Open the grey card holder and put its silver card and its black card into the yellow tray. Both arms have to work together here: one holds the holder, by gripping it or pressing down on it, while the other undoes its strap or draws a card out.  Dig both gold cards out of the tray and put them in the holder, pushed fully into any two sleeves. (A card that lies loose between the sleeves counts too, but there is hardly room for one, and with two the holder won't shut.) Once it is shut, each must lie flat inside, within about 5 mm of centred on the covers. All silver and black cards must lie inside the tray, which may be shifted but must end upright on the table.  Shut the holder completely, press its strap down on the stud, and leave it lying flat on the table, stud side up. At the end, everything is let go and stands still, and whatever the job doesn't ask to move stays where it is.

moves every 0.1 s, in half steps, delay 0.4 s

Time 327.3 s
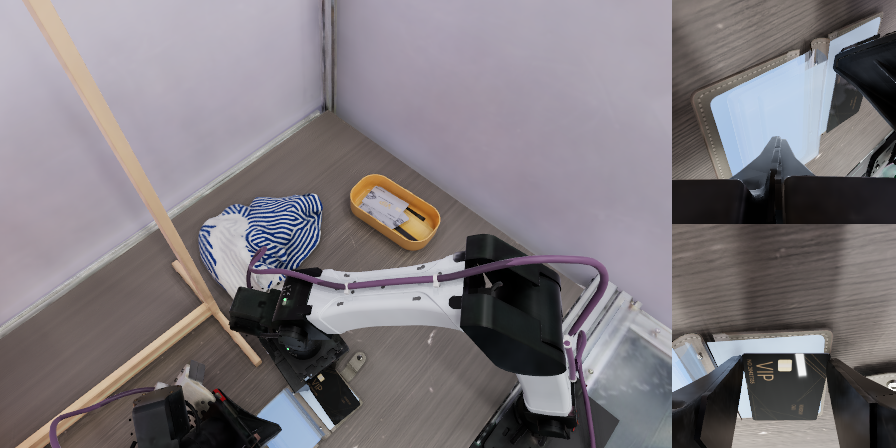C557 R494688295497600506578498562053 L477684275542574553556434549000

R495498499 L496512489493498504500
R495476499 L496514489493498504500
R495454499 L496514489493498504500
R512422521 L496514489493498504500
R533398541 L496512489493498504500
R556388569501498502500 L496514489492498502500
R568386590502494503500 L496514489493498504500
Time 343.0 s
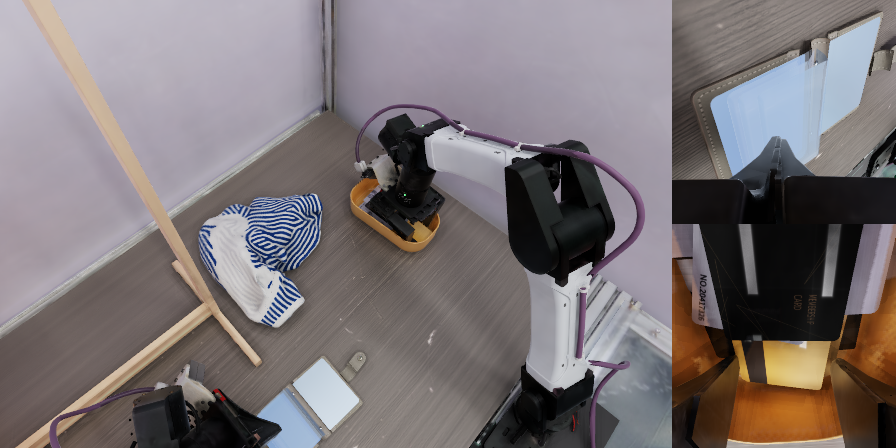C557 R541687366497600508570496571057 L477684275542574553556433549000

R504506502499500498495 L496514489493498504500
R503508501 L496514489493498504500
R503508501 L496514489493498504500
R503508501 L496514489493498504500
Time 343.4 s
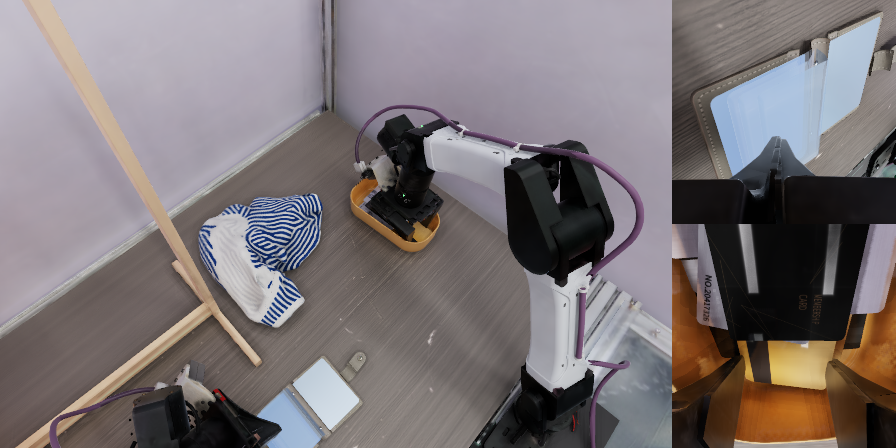C557 R541687365497600508571496571050 L477684275542574553556433549000

R503508501 L496512489493498504500
R503508501 L496514489493498504500
R503508501 L496514489493498504500
R503508501 L496514489493498504500
R503508501 L496514489493498504500
R503508501 L496514489493498504500
R503508501 L496514489493498504500
R503508501 L496514489493498504500
R503496501 L496512489493498504500
R503484501 L496512489493498504500
R498484504497500502504 L496514489493498504500
R495484507 L496514489493498504500
R491484512496500505511 L496514489493498504500
R487482514495500507508 L496514489493498504500
R489482513498500508506 L496514489493498504500
R491482508498498508500 L496514489493498504500
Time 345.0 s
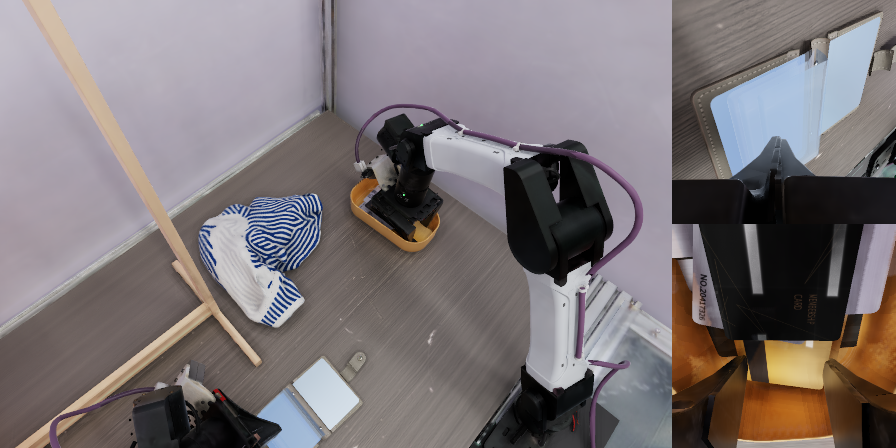C557 R541687366498600508571496571051 L477684275542574553556433549000

R491480505500498507500 L496514489493498504500
R490480506501498509500 L496514489493498504500
R491482508501498509500 L496514489493498504500
R491480508502498508500 L496512489493498504500
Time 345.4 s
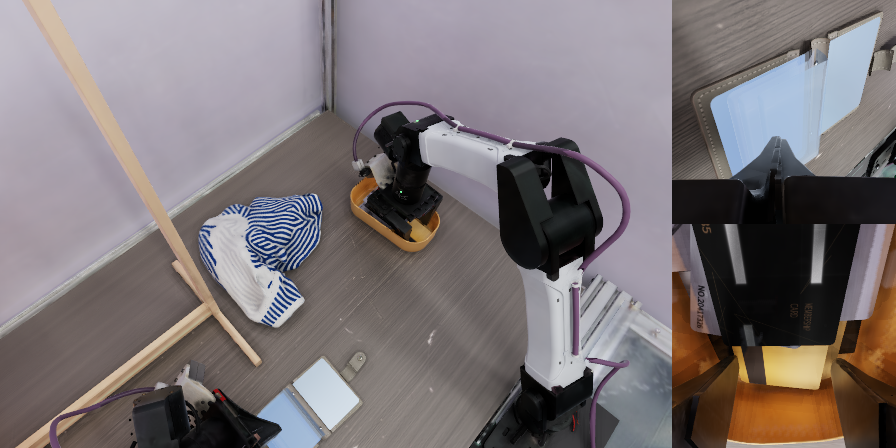C557 R541687366499600505571497571059 L477684275542574553556433549000

R492482507501498506500 L496514489493498504500
R499484505 L496514489493498504500
R501488502 L496514489493498504500
R504492500 L496514489493498504500
R504494500 L496514489493498504500
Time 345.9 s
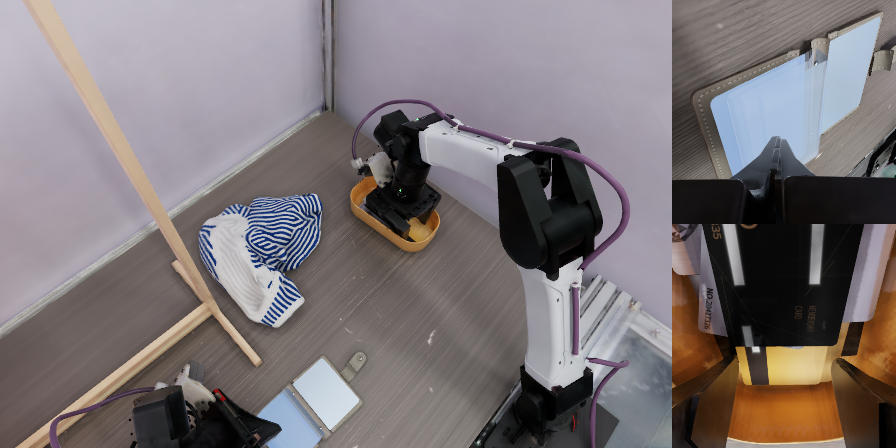C557 R539687367496600505570499571059 L477684275542574553556433549000

R503494501 L496514489493498504500
R503496501 L496512489493498504500
R501496502 L496514489493498504500
R501496502 L496514489493498504500
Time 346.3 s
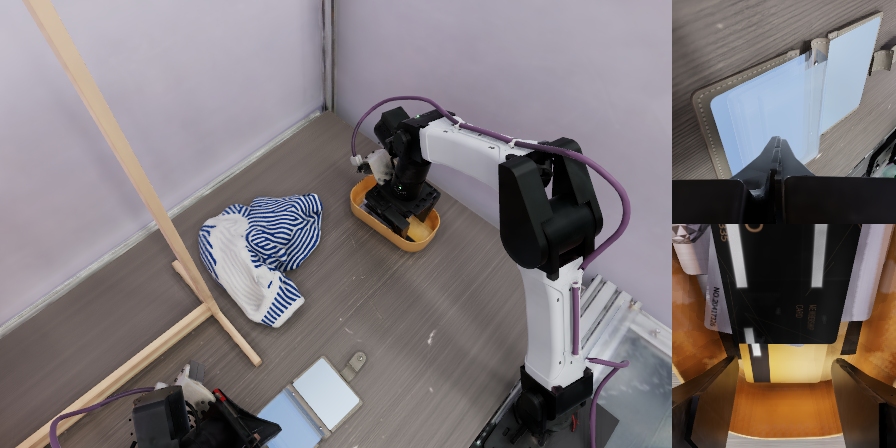C557 R539686367495600505570500571059 L477684275542574553556433549000

R501496502 L496514489493498504500
R501496502 L496514489493498504500
R501496502 L496514489493498504500
R501496502 L496514489493498504500
R499496503 L496514489493498504500
R501496502 L496514489493498504500
R501496502 L496512489493498504500
L496512489493498504500
L496514489493498504500
L496514489493498504500
L496514489493498504500
L496514489493498504500
R499504498500502500500 L496514489493498504500
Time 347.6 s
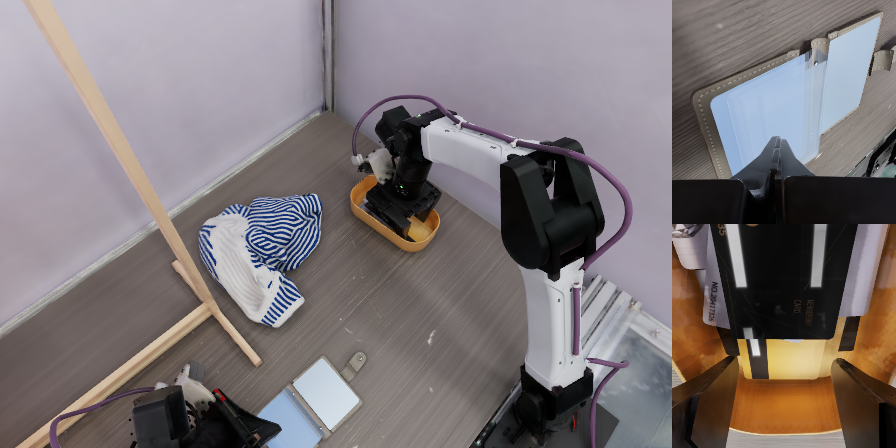C557 R539685367495600505570500571059 L477684275542574553556433549000

R499506498 L496514489493498504500
R498508497502506499500 L496514489493498504500
R499510494501506497500 L496514489493498504500
R499514494501506497500 L496514489493498504500
R498514497 L496514489493498504500
R498518497 L496514489493498504500
R498520497 L496512489493498504500
R497518495 L496514489493498504500
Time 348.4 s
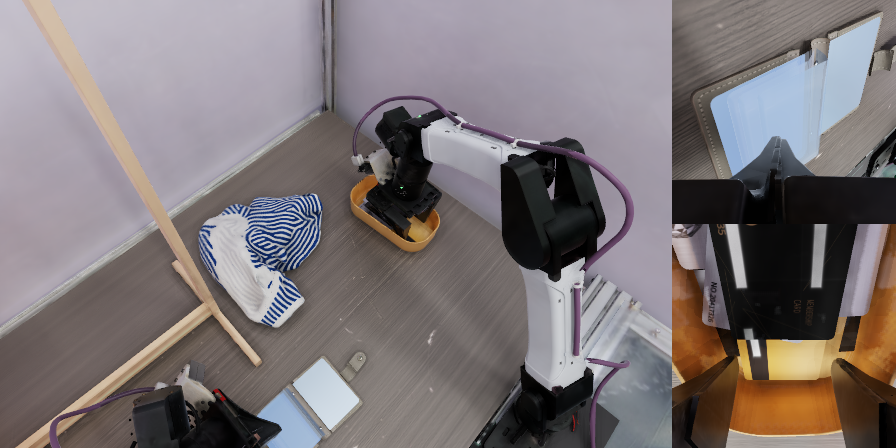C557 R539686367495600505571500571059 L477684275542574553556433549000

R497516495 L496514489493498504500
R497512495 L496514489493498504500
R497512495 L496514489493498504500
R499512494 L496512489493498504500
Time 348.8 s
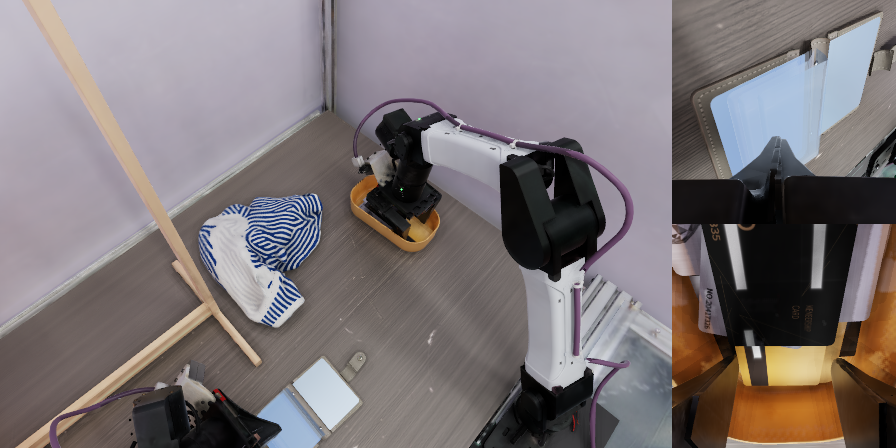C557 R539687367495600506571499570059 L477684275542574553556433549000

R499512494 L496514489493498504500
R500512496 L496514489493498504500
R500510496 L496512489493498504500
R501508497 L496514489493498504500
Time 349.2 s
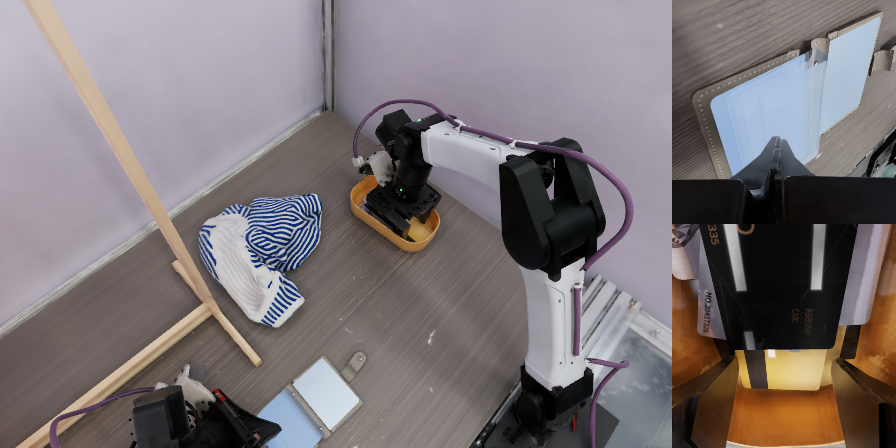C557 R539687367495600507571499570059 L477684275542574553556433549000

R501508497 L496512489493498504500
R501508497 L496514489493498504500
R501508497 L496514489493498504500
R501508497 L496512489493498504500
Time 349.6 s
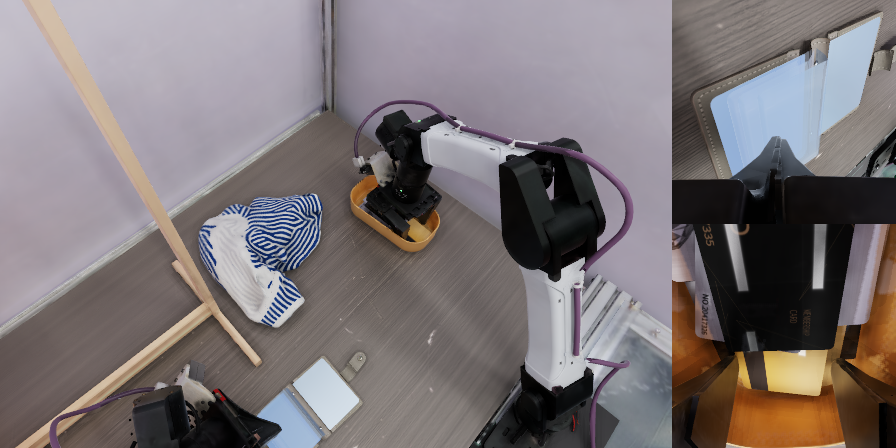C557 R539687367495600507572499569059 L477684275542574553556433549000

R501508497 L496514489493498504500
R501508497 L496514489493498504500
R501508497 L496514489493498504500
R501508497 L496514489493498504500
R501496497 L496514489493498504500
R502486499 L496514489493498504500
R502476499 L496512489493498504500
R503468501 L496514489493498504500
R502450503 L496514489493498504500
R501434506 L496512489493498504500
R500422512 L496512489493498504500
R500416512 L496514489493498504500
R503432510499498505512 L496514489493498504500
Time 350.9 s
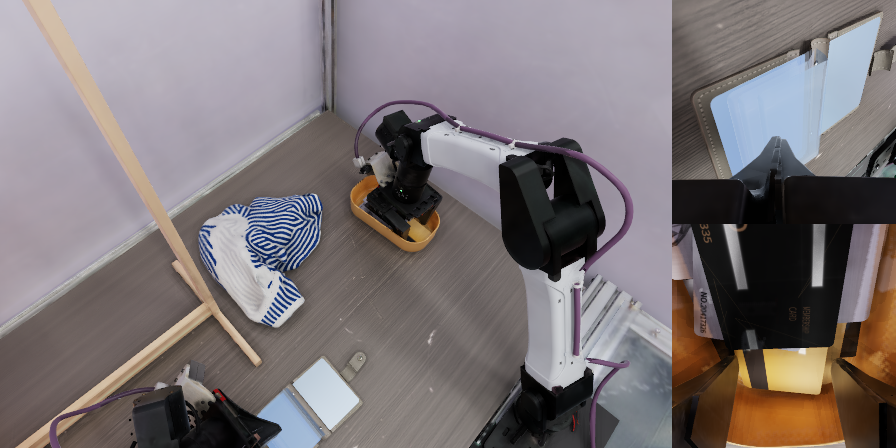C557 R540687367497600506573498569059 L477684275542574553556433549000

R507446508498496508512 L496514489493498504500
R508460507496492509517 L496514489493498504500
R508470507494490510509 L496514489493498504500
R507470512494490513515 L496514489493498504500
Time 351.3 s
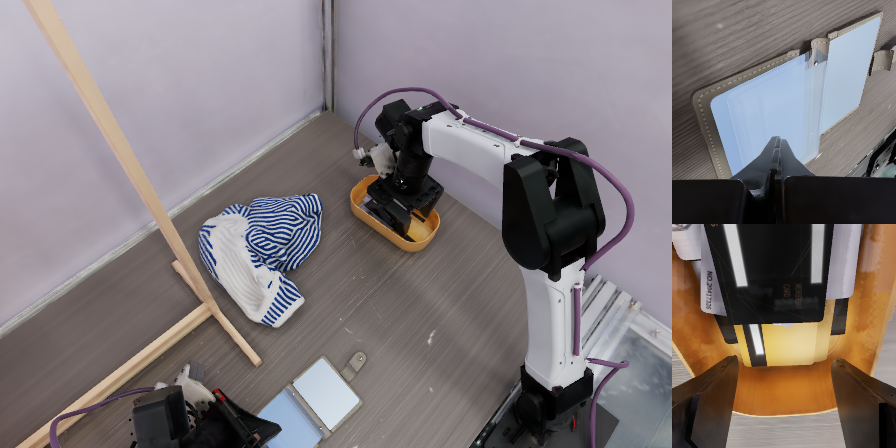C557 R540680368497600506573498569062 L477684275542574553556433549000

R505474516495490515509 L496514489493498504500
R503476512495492512507 L496514489493498504500
R501480509496494509500 L496514489493498504500
R499478505498496508500 L496514489493498504500
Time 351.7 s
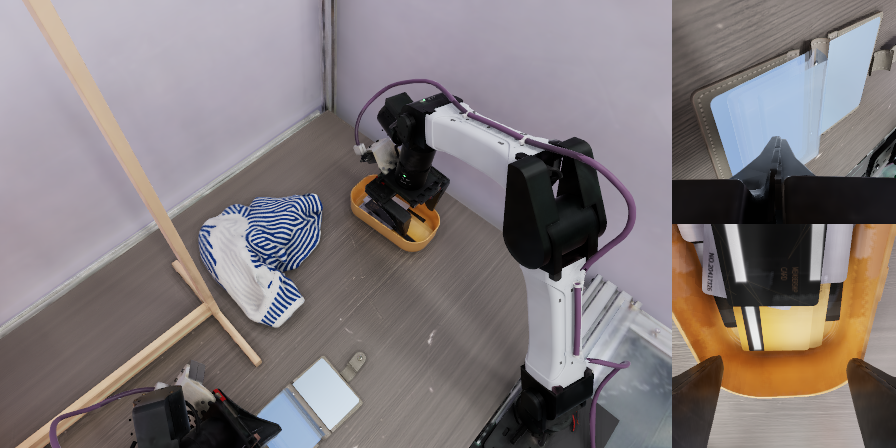C557 R541678368496600504571500571080 L477684275542574553556433549000

R497478506498496508500 L496514489493498504500
R497476506499498510500 L496514489493498504500
R497476506501498509500 L496514489493498504500
R497478506500498507500 L496514489493498504500
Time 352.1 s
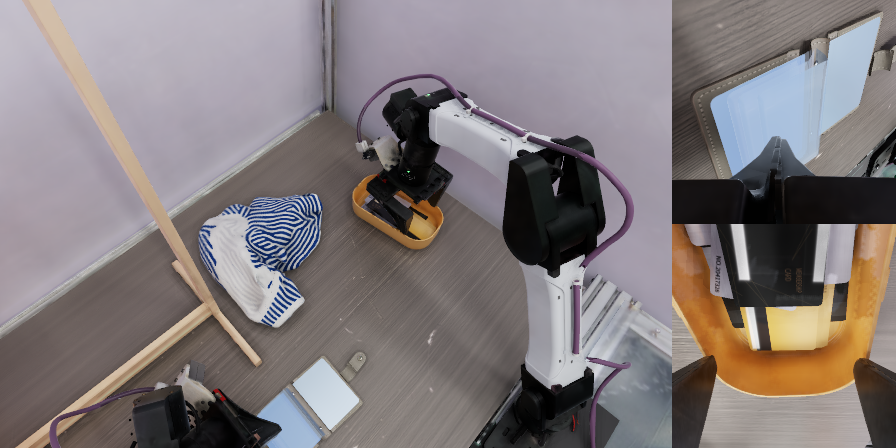C557 R541678369494600502569503572087 L477684275542574553556433549000

R499484503 L496512489493498504500
R498488501 L496514489493498504500
R499496498 L496514489493498504500
L496514489493498504500
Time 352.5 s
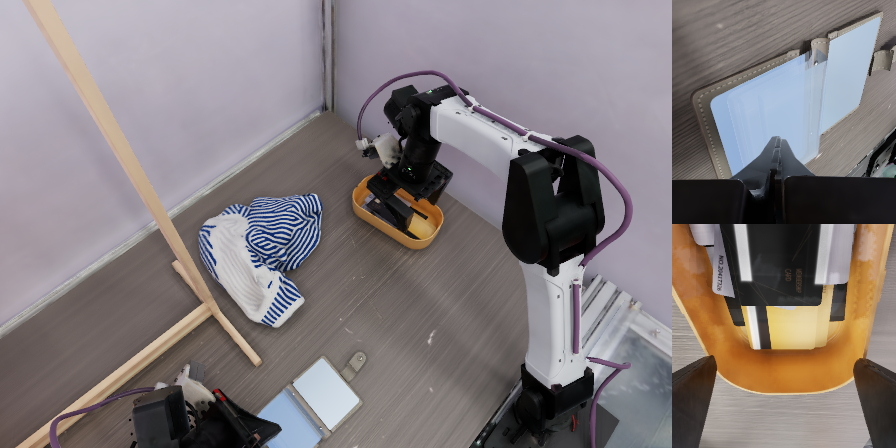C557 R541677370492600501568505573087 L477684275542574553556433549000

L496514489493498504500
L496514489493498504500
L496514489493498504500
R505504504502498499500 L496514489493498504500
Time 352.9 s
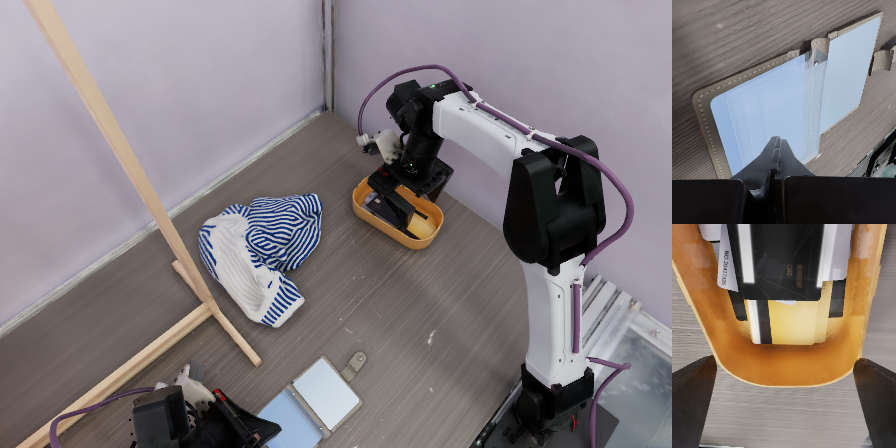C557 R541675370490600501567506574087 L477684275542574553556433549000

R507504508502494499500 L496512489493498504500
R509506511502490499500 L496514489493498504500
R510508513503486501500 L496512489493498504500
R507508512502490499500 L496512489493498504500
R503508510502492499500 L496514489493498504500
R500508507 L496514489493498504500
R499506505 L496514489493498504500
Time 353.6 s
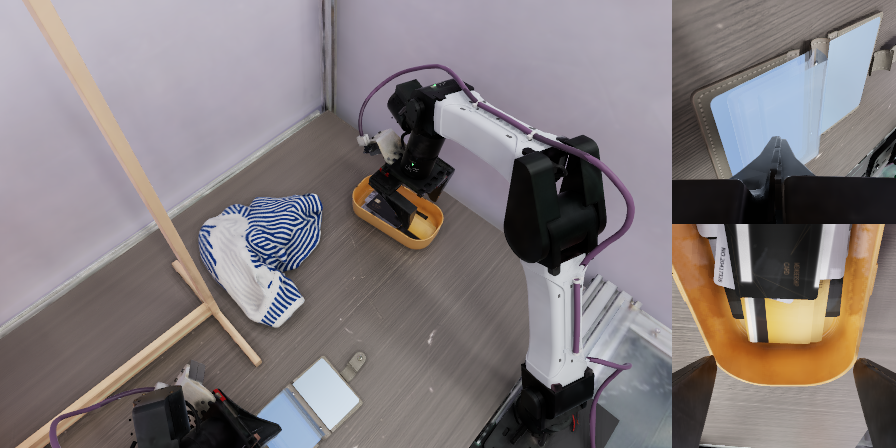C557 R542675370490600501566506575087 L477684275542574553556433549000

R499504505 L496512489493498504500
R499504505 L496514489493498504500
R499504505 L496514489493498504500
R499504505 L496512489493498504500
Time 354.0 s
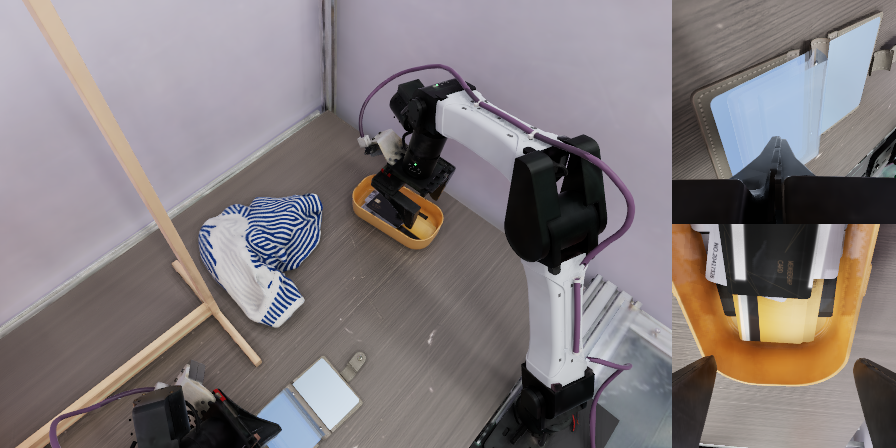C557 R543675371491600500563506578087 L477684275542574553556433549000

R499502505 L496514489493498504500
R499500505 L496514489493498504500
R498498504 L496514489493498504500
L496514489493498504500
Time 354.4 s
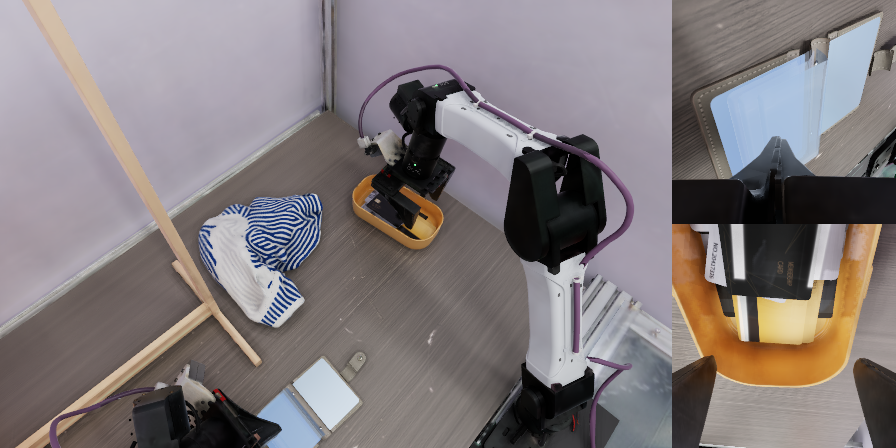C557 R543676371491600500562506578087 L477684275542574553556433549000

L496512489493498504500
R500520500 L496514489493498504500
R500538500 L496514489493498504500
R501544497 L496514489493498504500
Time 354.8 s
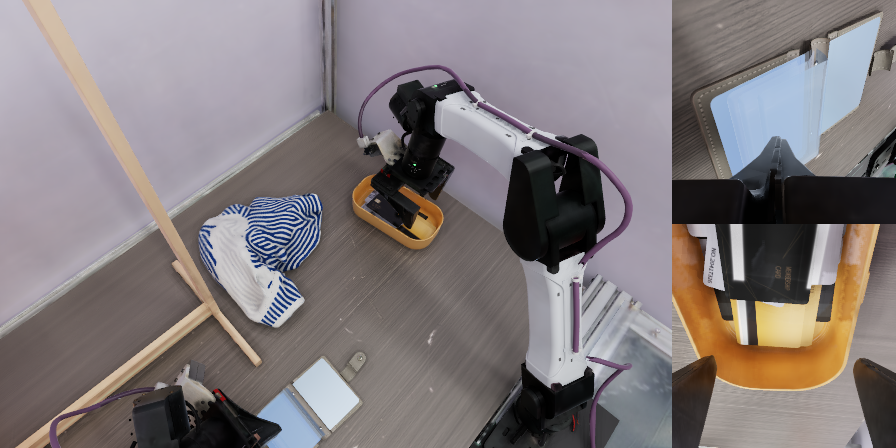C557 R542676372490600501562505578087 L477684275542574553556433549000

R504552491 L496514489493498504500
R504550491 L496514489493498504500
R504544491 L496514489493498504500
R504540491 L496512489493498504500
R505532488 L496514489493498504500
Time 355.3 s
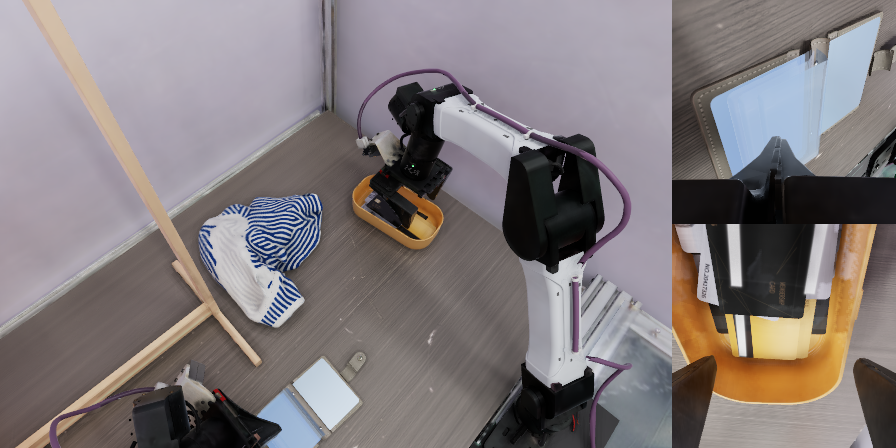C557 R542679373490599502562505578087 L477684275542574553556433549000

R505530488 L496514489493498504500
R505528488 L496514489493498504500
R506532487 L496514489493498504500
R507534484495500499500 L496514489493498504500
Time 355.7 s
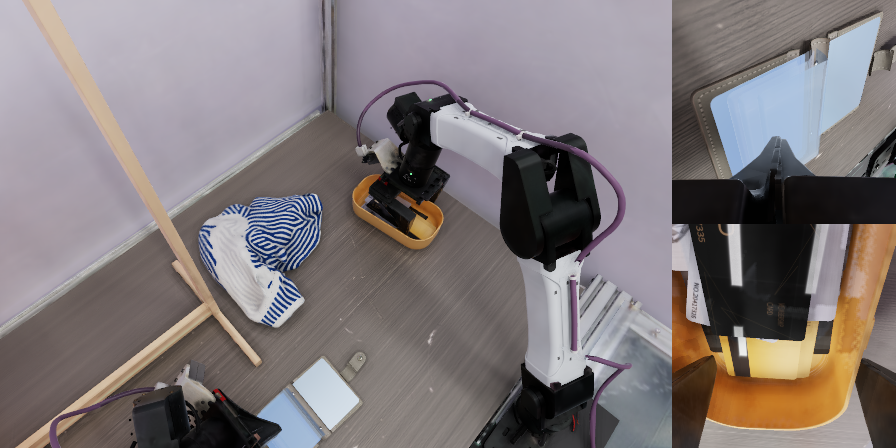C557 R542684373490599502562505578087 L477684275542574553556433549000

R507528484495500499500 L496514489493498504500
R505522485 L496514489493498504500
R506516487 L496512489493498504500
R507514484 L496514489493498504500
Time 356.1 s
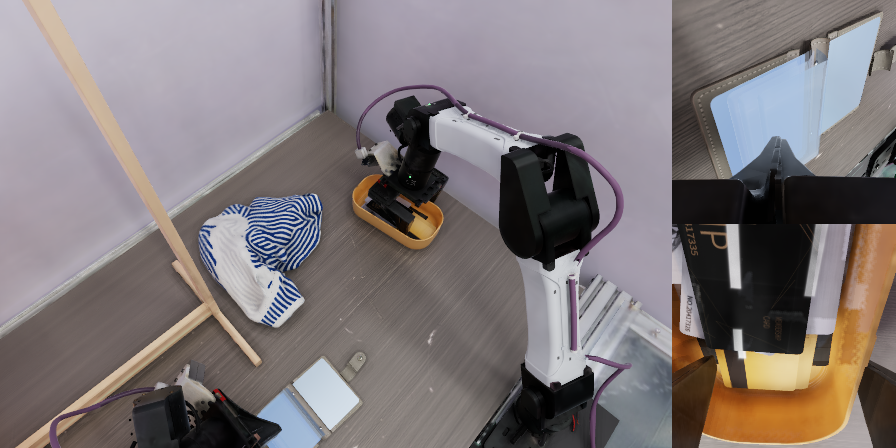C557 R542686373490599503562504578087 L477684275542574553556433549000

R507514484494500497500 L496514489493498504500
R509514483494500497500 L496514489493498504500
R507512484495500499500 L496512489493498504500
R506510487 L496514489493498504500
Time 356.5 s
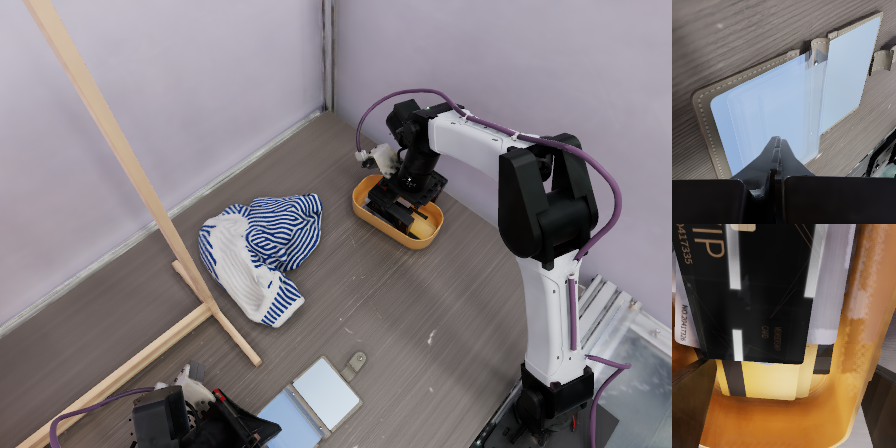C557 R542687373489599503562504578087 L477684275542574553556433549000

R506510487 L496514489493498504500
R506510487495500499500 L496514489493498504500
R506504487495500499500 L496514489493498504500
R505498488495500499500 L496514489493498504500
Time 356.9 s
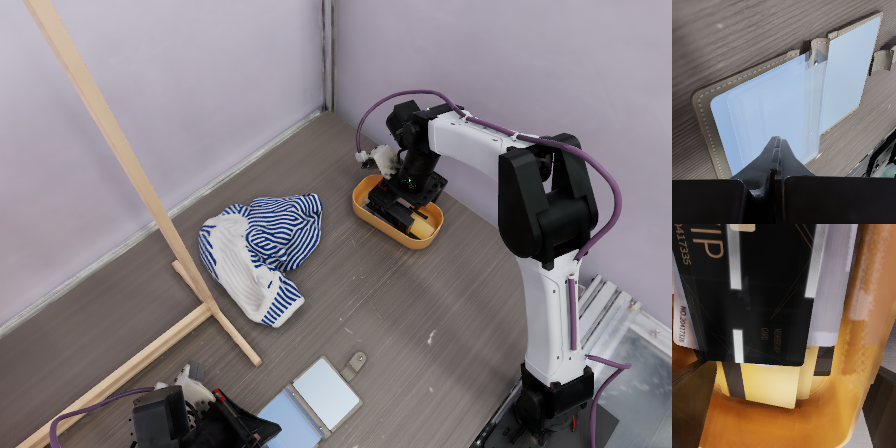C557 R542688373489599503562504578087 L477684275542574553556433549000

R506494490495500499500 L496514489493498504500
R503488494 L496514489493498504500
R505488493 L496512489493498504500
R504488491 L496514489493498504500
R504490491 L496514489493498504500
R504490491 L496514489493498504500
R503490494 L496514489493498504500
R501490495 L496514489493498504500
R501490495 L496514489493498504500
R501490495 L496514489493498504500
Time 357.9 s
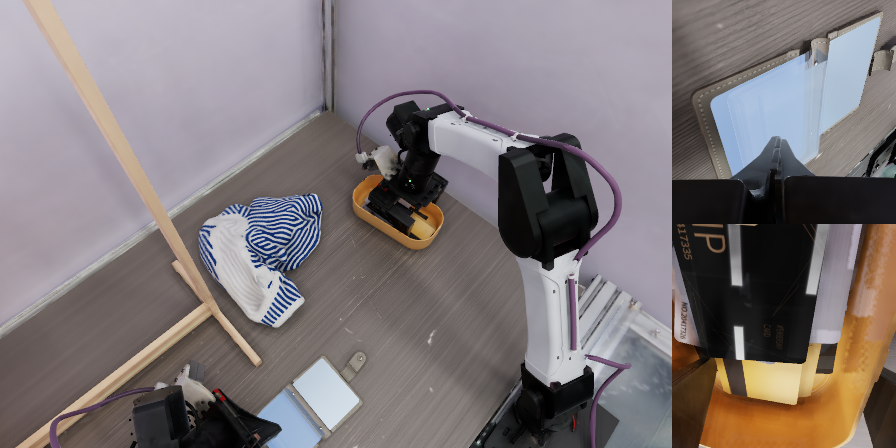C557 R542688372490599502562505578087 L477684275542574553556433549000

R501492495 L496514489493498504500
R501492497 L496512489493498504500
R500492500 L496512489493498504500
R498492501 L496514489493498504500
R499492503 L496514489493498504500
R498492504 L496514489493498504500
